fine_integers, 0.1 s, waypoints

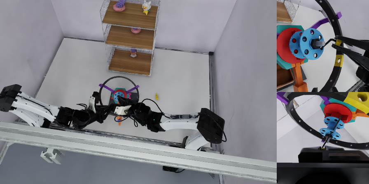R 160 -10 247, 62 77 -16, -52 25 -81, 8. L 114 36 218, 70 -66 -26, -48 -71 52, 14. Camera -390 -180 1202, 53 7 -84, 15 -99 1
15974,-1040,24655,-13895,10363,-602,827,11354,3581,21817,20230,-1947,12296,1443

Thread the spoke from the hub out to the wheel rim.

16140,-804,24130,-14010,10401,-671,0,11353,3564,21870,20238,-1953,12307,1590
